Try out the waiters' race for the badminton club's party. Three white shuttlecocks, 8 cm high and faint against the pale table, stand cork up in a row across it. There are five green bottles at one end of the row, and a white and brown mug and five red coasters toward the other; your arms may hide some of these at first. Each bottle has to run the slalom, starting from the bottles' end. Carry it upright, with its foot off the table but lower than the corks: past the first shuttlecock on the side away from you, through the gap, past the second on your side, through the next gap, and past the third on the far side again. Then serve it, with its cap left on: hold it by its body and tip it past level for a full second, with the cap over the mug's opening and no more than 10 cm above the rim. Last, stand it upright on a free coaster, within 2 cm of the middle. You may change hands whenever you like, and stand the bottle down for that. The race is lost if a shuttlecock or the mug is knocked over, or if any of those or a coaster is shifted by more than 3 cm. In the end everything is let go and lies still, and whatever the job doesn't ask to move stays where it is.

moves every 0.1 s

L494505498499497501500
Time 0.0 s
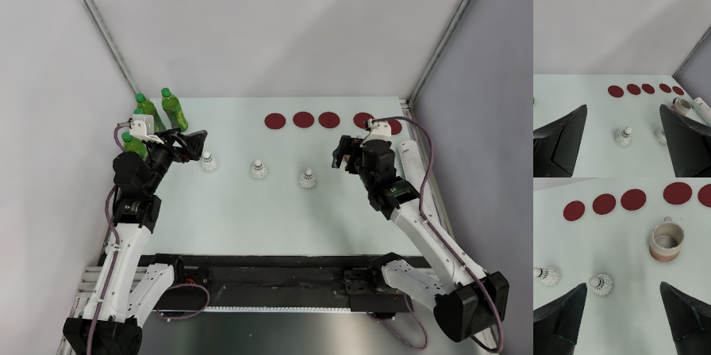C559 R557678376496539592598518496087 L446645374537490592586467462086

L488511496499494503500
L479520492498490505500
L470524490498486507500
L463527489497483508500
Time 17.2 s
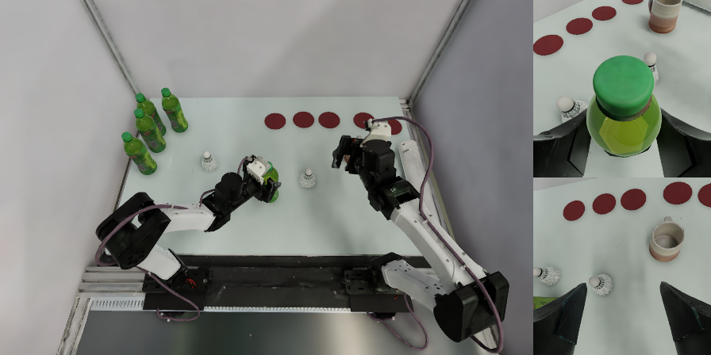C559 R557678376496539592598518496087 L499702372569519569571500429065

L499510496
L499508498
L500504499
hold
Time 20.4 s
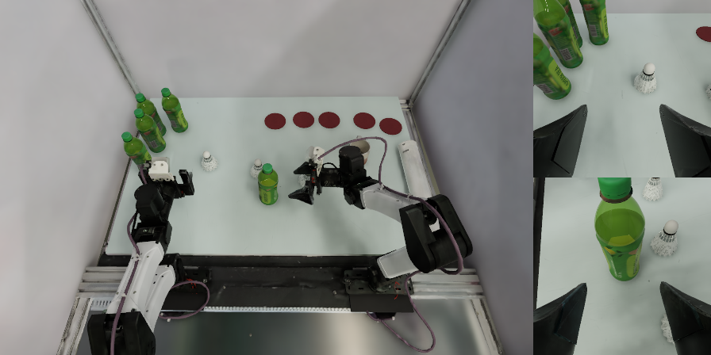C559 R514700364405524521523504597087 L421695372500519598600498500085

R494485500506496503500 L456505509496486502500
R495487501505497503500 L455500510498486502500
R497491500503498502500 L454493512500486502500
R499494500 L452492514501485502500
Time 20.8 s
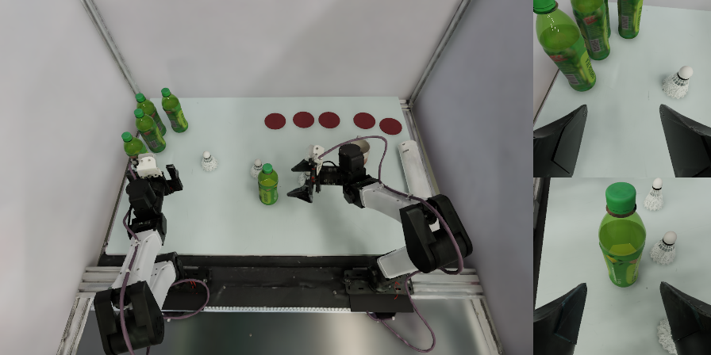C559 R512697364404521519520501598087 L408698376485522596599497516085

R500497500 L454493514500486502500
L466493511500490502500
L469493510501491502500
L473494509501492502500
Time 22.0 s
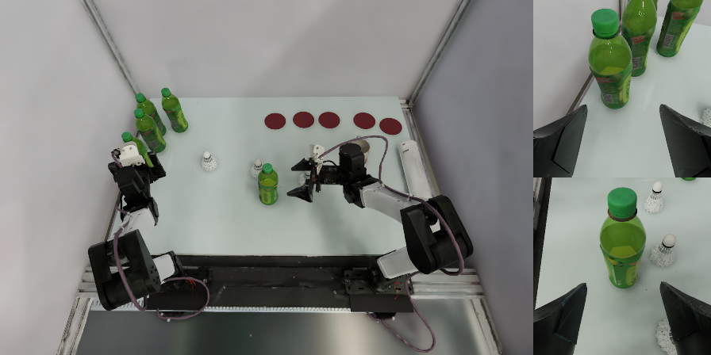C559 R512697364404521519519500598087 L392697384468520593594498533085

L486501503498496500500
L488500501498496500500
L490500500498497500500
L491500499498498500500
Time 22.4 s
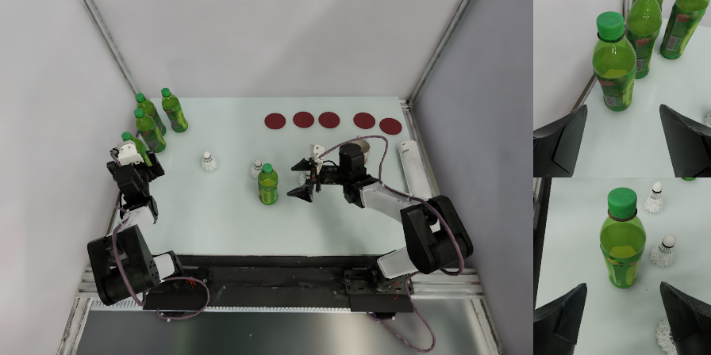C559 R512697364404521519519500598087 L390697385467519592594499534085

L492500499497498500500
L493501499497498500500
L494502499497498500500
L495505498496498500500
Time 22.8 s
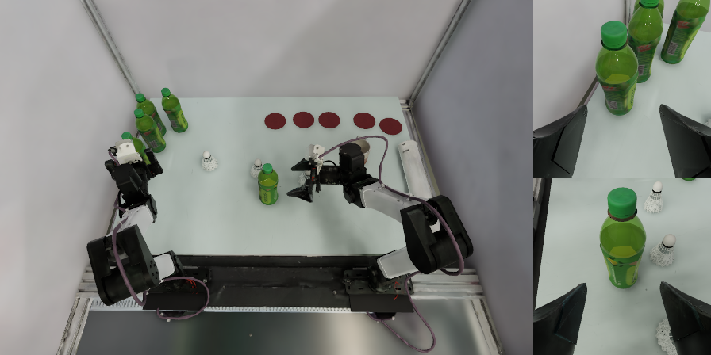C559 R512697364404521519519500598087 L389695386466518592594499535085

L496508497496499499500
L498508497496499499500
L499505498
L501502500
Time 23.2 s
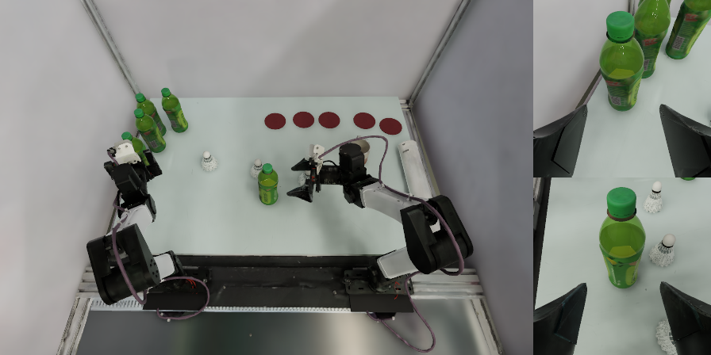C559 R512697364404521519520500598087 L388697385464521591593499537085

hold
hold
L501499501
L501499501
L501499501
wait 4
R494504505501502499500 L497500507
R489507510501504498500 L495503514
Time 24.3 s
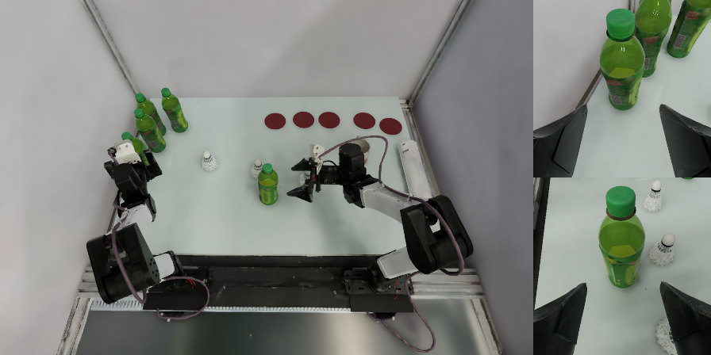C559 R512697364404522520520500598087 L388698385464522591593499537085

R477510512501504499500 L490506525
R468512513501504500500 L487506532
R464510514502503501500 L485503535503501501500
R466505514504502502500 L487499533504501502500
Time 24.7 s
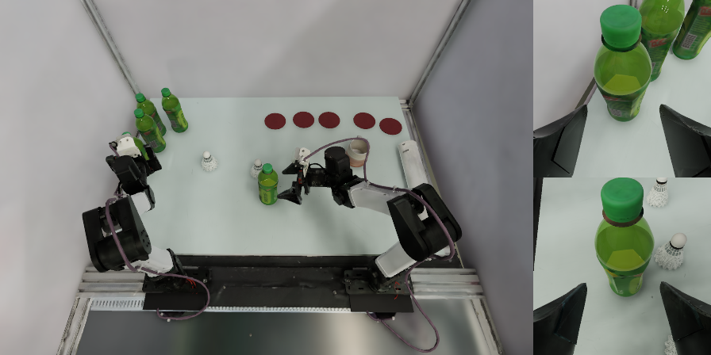C559 R504703365405525520521503598087 L384704394464526590593499537085

R471499515505502503500 L490496527505501502500
R476496513505502504500 L493494523505501502500
R480496510504501504500 L494495518504501501500
R482497508503500503500 L495496516503501501500
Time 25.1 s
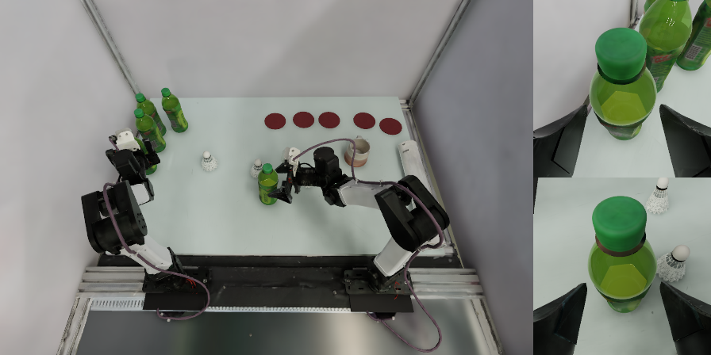C559 R497704367405524520521501598087 L381704401464523590593499537085

R484497507503500503500 L496497513
R485497505503500503500 L497498511
R486497503503499503500 L498499510
R487498503502498503500 L498498510
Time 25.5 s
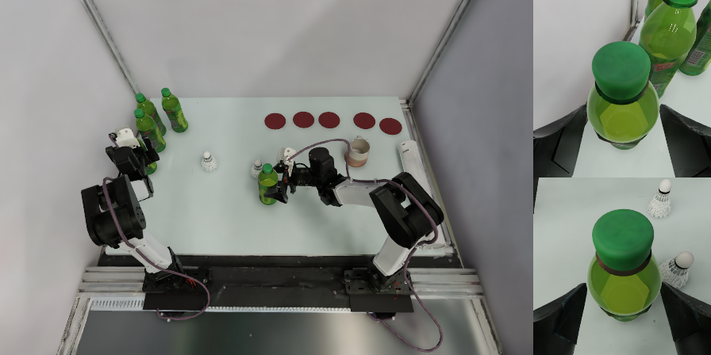C559 R494705367405524520520501598087 L380705404464523590593499537085

R486497503502498503500 L498498510
R489497503502498503500 L499498508
R492496502502499503500 L500498505
R494496503503499503500 L501497503
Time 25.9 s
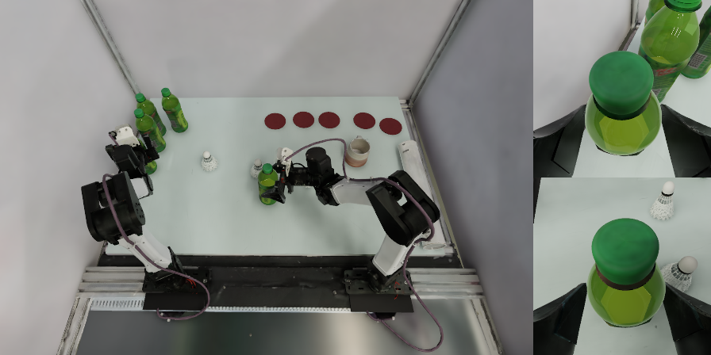C559 R492705367405524518519502598087 L379705406464523591593499537085

R495496503503499503500 L501497502
R495497503503499503500 L501497502
R495497503502499502500 L501497502
R496498502 L501497502
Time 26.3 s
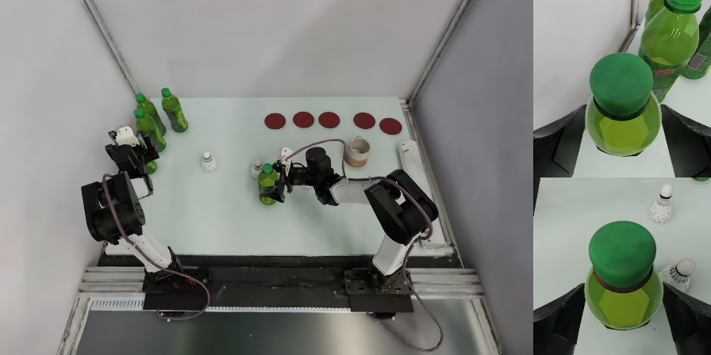C559 R492705368404522519519501598087 L379705406464522591593499537085

R497497501 L501498501
R498497500
R499499499
hold
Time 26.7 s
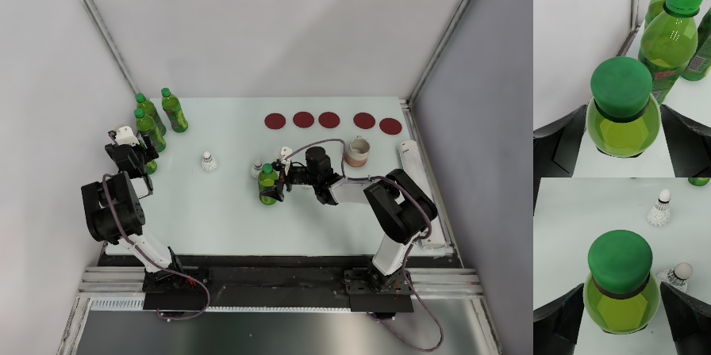C559 R491704369404521519519499598087 L379704406464521591593499537085

hold
hold
hold
hold
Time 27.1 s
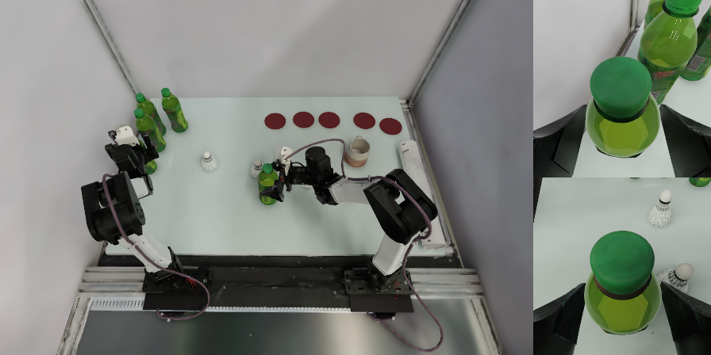C559 R491704368404521518519499598087 L379704406464521591593499537085

R500501500500500500460 L501500500500500500460
R500501500500501500460 L501500500500500500460
R500501500500501500460 L501501500500500500460
R500501500500501500460 L501501500500500500460
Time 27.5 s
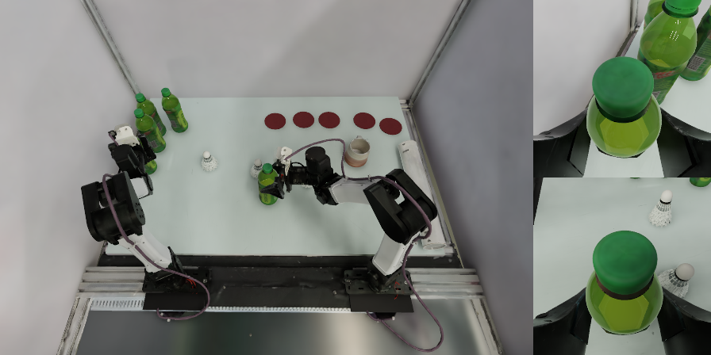C559 R491704368404521518518500598066 L379704406464521591593500537065

R501501500500501500460 L500501500500500500460
R501501500500501500460 L500500500500500500460
R501495500 L501495500
R501489500 L501489500
R501479500 L500479500
R501470499 L500469499
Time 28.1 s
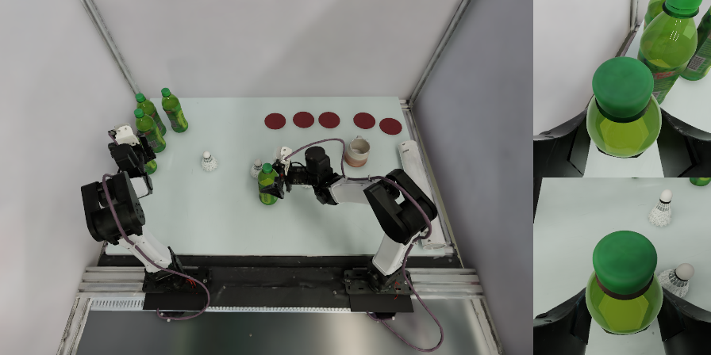C559 R491704368404522518519501598066 L379704406464523591593500537065

R501465499 L501464499
R501460500 L501460499
R499462502504500503490 L499461502505500502490
R499468503505500503490 L499464503506500503490
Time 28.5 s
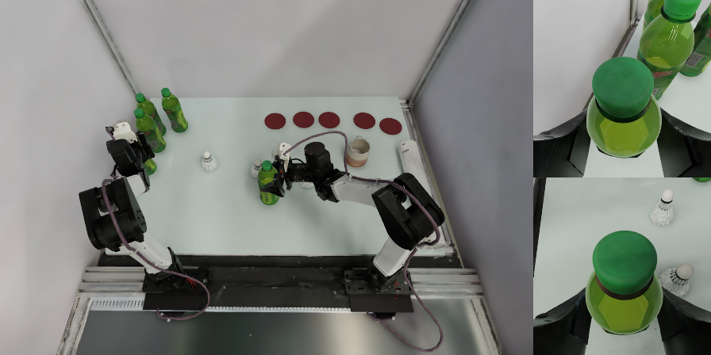C559 R491700367405524518519504598066 L379702405465528589593499537065

R500474503505500503490 L499468504507500503490
R500476502505500503490 L499469504507500503490
R499474503506500504490 L498467504508500503490
R499473504507500504490 L498466505509500503490
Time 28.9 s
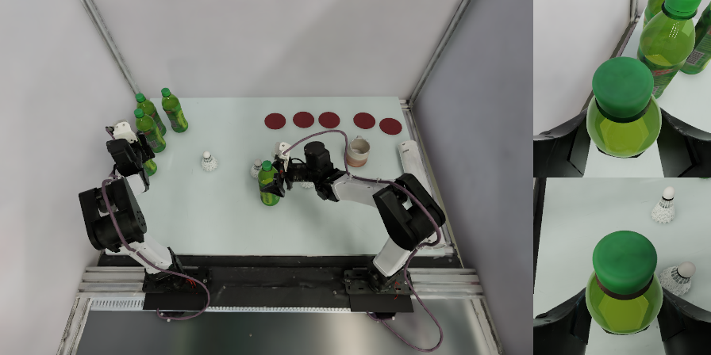C559 R491700367405525517519505598066 L380702405465529589593499537065

R499474504507500504490 L498467505509500504490
R499479503506500504490 L498474505507500503490
R500490502503500502490 L499485503505500502490
L500496502
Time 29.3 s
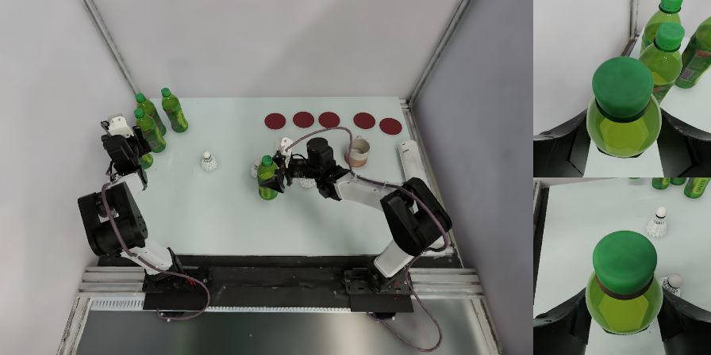C559 R491693368404521519519500598066 L379694406464522591593500537065

R500504501
R500504501 L500503500
R499504501 L501504500
R500504501 L501506499
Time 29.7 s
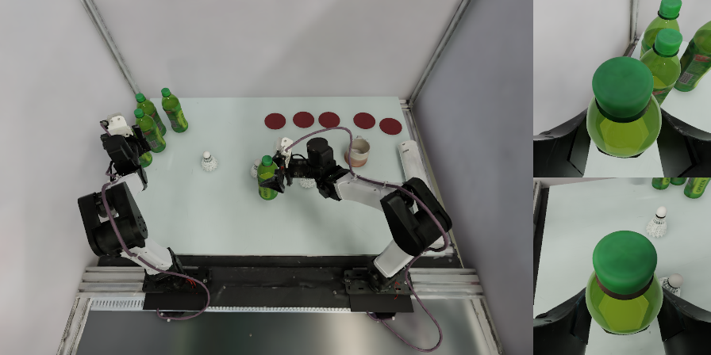C559 R491693368404521519519500598066 L379692406464520591593500537065

R499504500 L501506499
R499503500 L501507499
R499503500 L501508499
R500503500 L501508499
R500503501 L501507499
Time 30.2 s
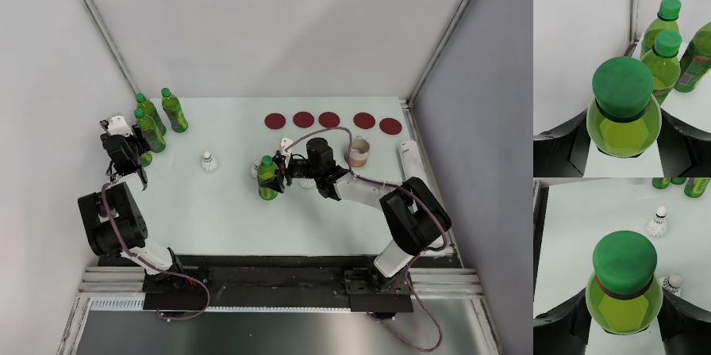C559 R491693368404521519519500598066 L379692406464519591593500537065

L501507499
L501507499
L501507499
L500506499
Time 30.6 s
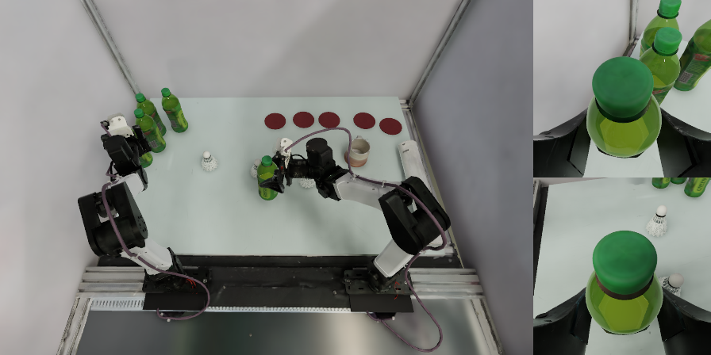C559 R491694368404521519519500598066 L379693406464520591593500537065

L500505499
L500503500
hold
hold
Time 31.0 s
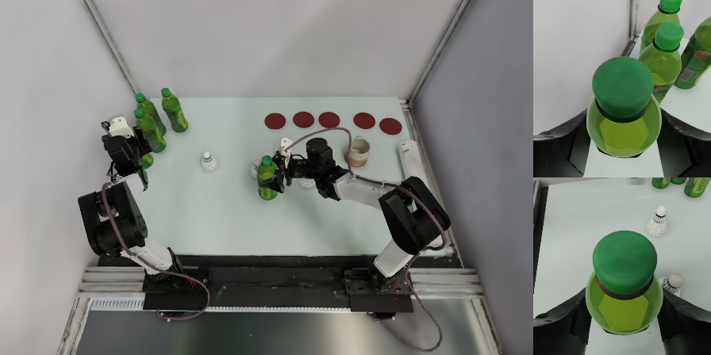C559 R491694368404521519519500598066 L379694406464521591593500536065

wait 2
R505500506500503500490 L508499501500501500490
R510500513500508500490 L516499502500502500490
R518500525500514500490 L530499504500505500490
R526500536499520500490 L539498505500506500490
R530500545499525500490 L541494508501506500490
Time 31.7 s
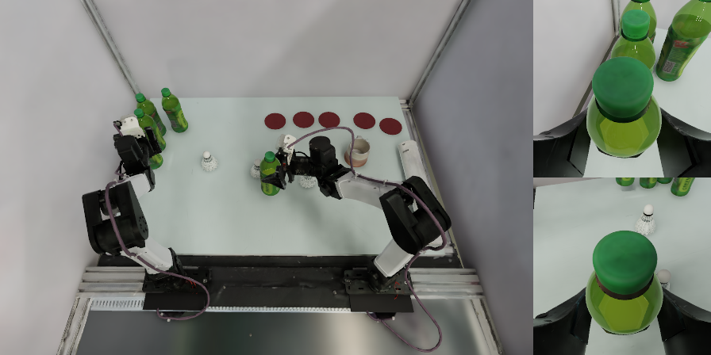C559 R494693374406521527528498596066 L389697408472523593596500529065

R531501547498527500490 L540490510502505500490
R527501547498526501490 L537487514503505500490
R524501549498526501490 L534487516503504500490
R521501552498526501490 L532487522503504500490
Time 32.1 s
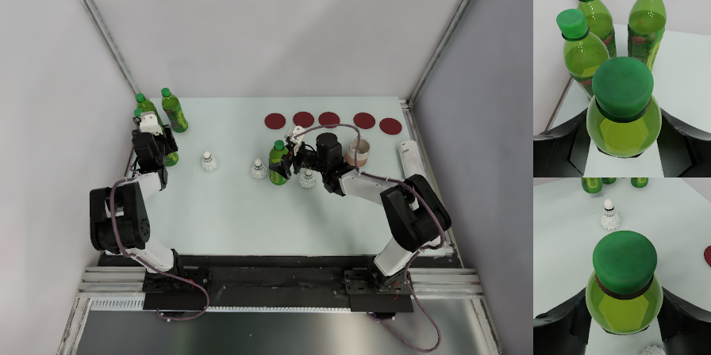C559 R501695385414522546547499588066 L404697411481524595598500520065

R519498556499526502490 L530486527503504500490
R521492557501527502490 L528486533503504500490
R524488557502528503490 L527486534503505499490
R531488553502530503490 L527486534503505499490
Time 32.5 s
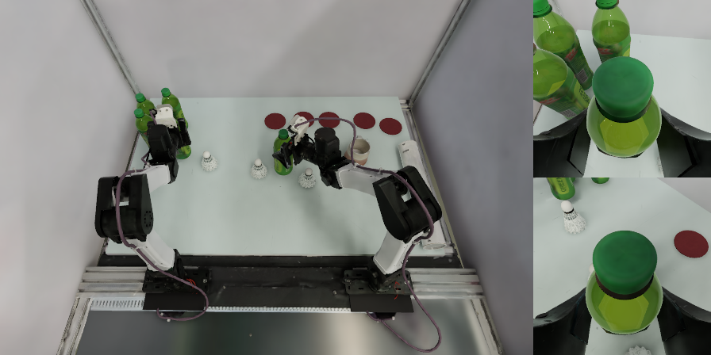C559 R506696398426524562564500577066 L415697420488523597599500512065

R537488550502531503490 L528487534502505499490
R544489544502532503490 L531488533502506499490
R549489540502533503490 L533490531501506499490
R553488535502533503490 L535491527501507499490
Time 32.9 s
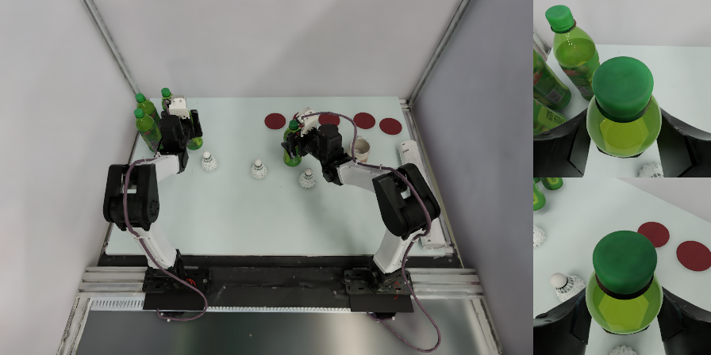C559 R516697408443524579581499559066 L426696429497521598600500503065

R554487530503533504490 L537492523500507499490
R557487525503532504490 L540492517500507499490
R558487521503532504490 L542491513500508499490
R560488517503532503490 L543491506500508499490
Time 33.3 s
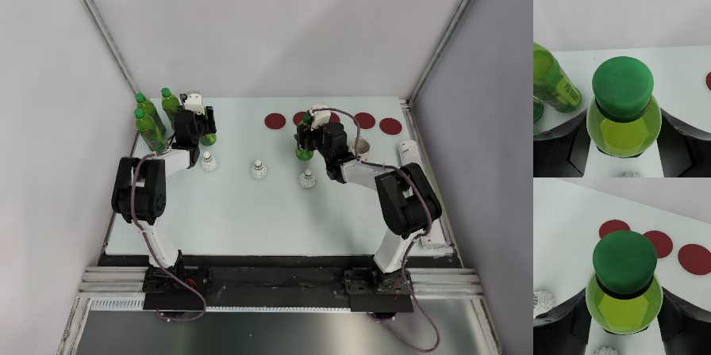C559 R529697414465524590593499536066 L439696433506522597600500494065

R562489514503533503490 L542491501500508499490
R563489512503533503490 L541491494501508499490
R564488510503533503490 L540491489501508499490
R564486509504534504490 L537490482501508499490
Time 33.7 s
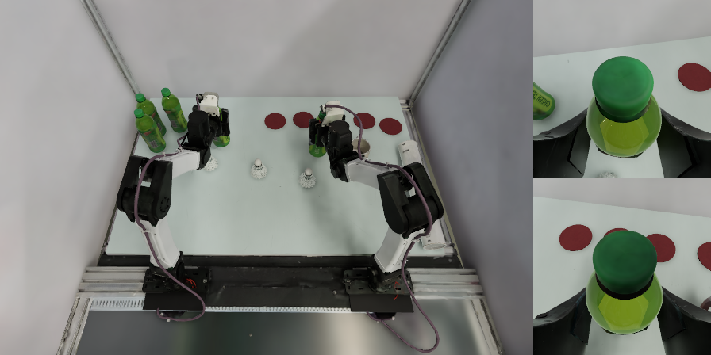C559 R542697418486524596599499515066 L452696431515522596599500485065

R564486509504534504490 L534491474501508499490
R556486507504531510490 L528489466501509499490
R548486506504529516490 L524479462504509498490
R540486505505526522490 L518470460506510497490
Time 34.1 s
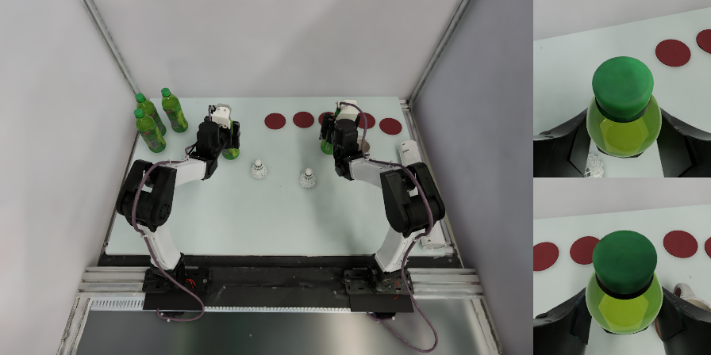C559 R557696420510523597599505488066 L462702420524528593597501475065

R534486504506524525490 L515468459507510497490
R531486504506522526490 L510471458507511497490
R529486504507521526490 L507475457506511498490
R524486504510521538490 L506479455505512498490
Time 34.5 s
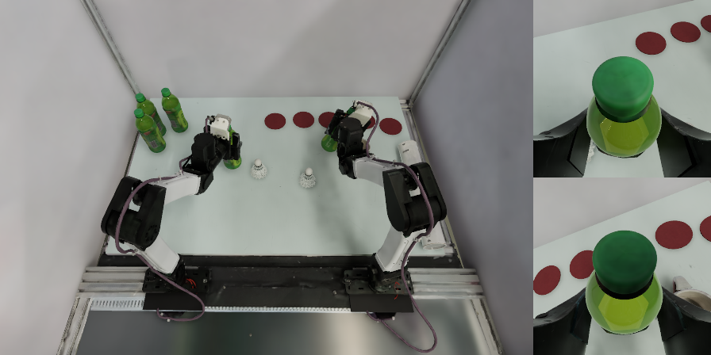C559 R563696421521523595593527473066 L464699406534526591594499466065

R518486502513520550490 L506481455505512499490
R513487501517521564490 L511482454505513499490
R511489500519521573490 L514485455504514500490
R509491498521521579490 L520488456503514500490
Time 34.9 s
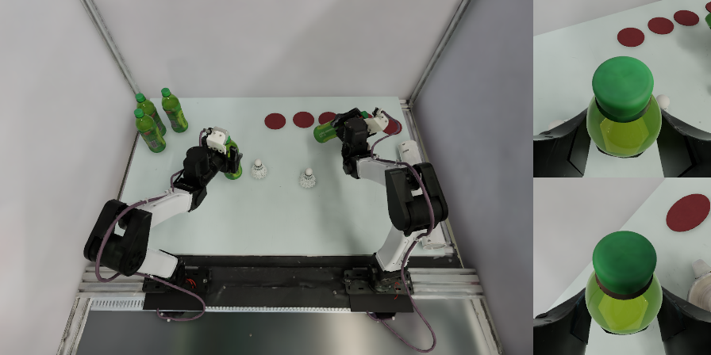C559 R565695422525523594561572466066 L467696393544522587589498455065

R508491497523521583490 L524491458502514501490
R507489499523520579490 L530495461501513501490
R507488500522519575490 L533499464500512501490
R508491500518515557490 L536501470500511502490
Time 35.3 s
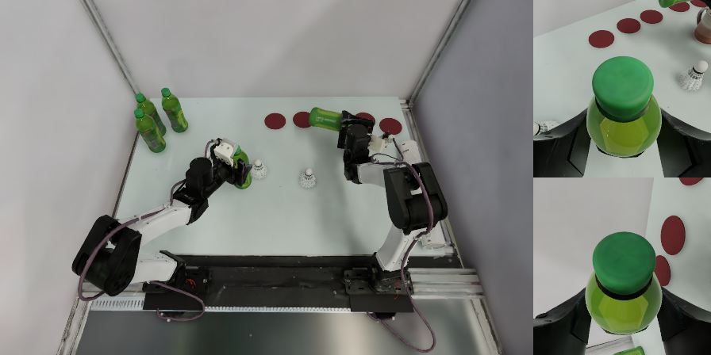C559 R565694422525523594496597477066 L477694381557520580582499442065

R509494499513512542490 L537501475499509502490
R509495498509510529490 L535499480500508501490
R509496498507508519490 L535499485500506501490
R508497497505506512490 L536500490500505501490
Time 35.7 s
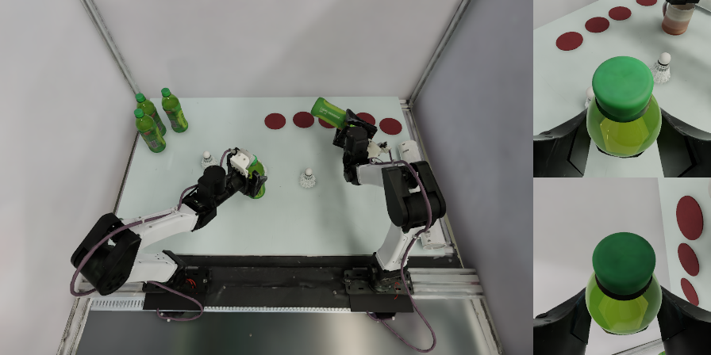C559 R565693422525522594470594486066 L489696372566522571573499432065

R508499497504505508490 L536498495500505500490
R508501496502505505490 L528489501502503498490
R508502496502505504490 L518489506504500496490
R508502496501504503490 L511492508505498495490
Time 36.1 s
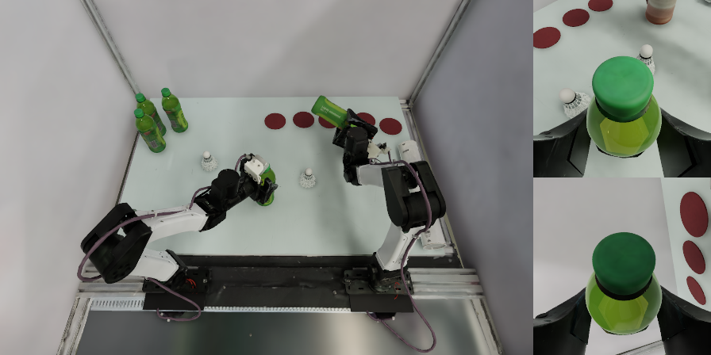C559 R565692422525521594467594488066 L497700369570526567569500428065

R507502497501504502490 L509498508504498496490
R506500498501504502490 L506499506503498496490
R505498500501503501490 L503500505502498497490
R503498500 L500500504502498497490
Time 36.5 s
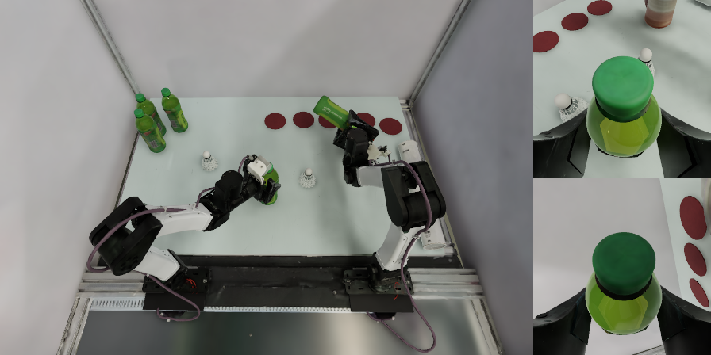C559 R567693421528521594464593490066 L499701370570523567569500428065

L499503503501498498490
L499504502
L498505502
L499505503
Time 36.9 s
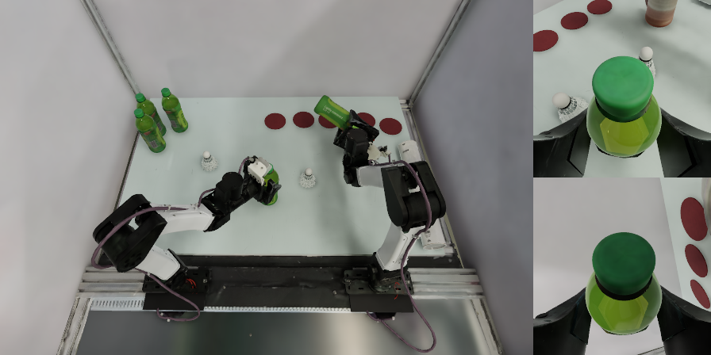C559 R567693421529521594464593491066 L500703370570523567569500428065

L499506502
L499506502
L498502502
L498501502
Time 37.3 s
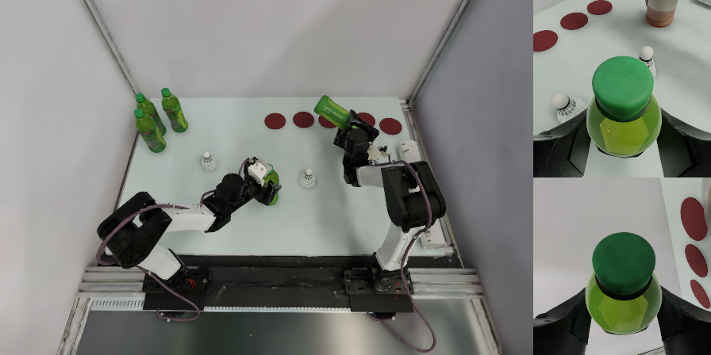C559 R567693421529521594464593491066 L500704370570522568569500428065

L498501501
L498502501
L497502501
L498501501
L498501501
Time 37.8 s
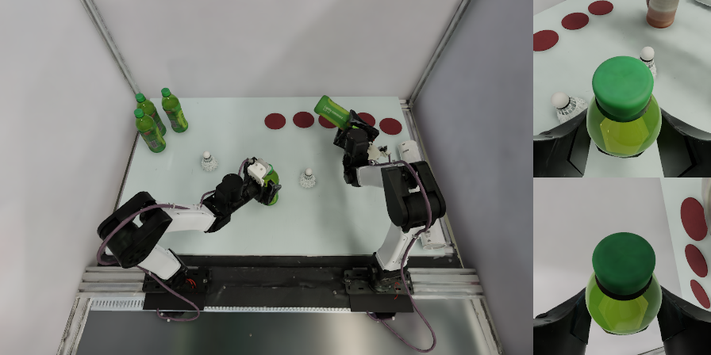C559 R567693421529521594464593491066 L500704370570521568570500428065

L498501501
L499501500
hold
R500500500497497489490
R500500500494495479490
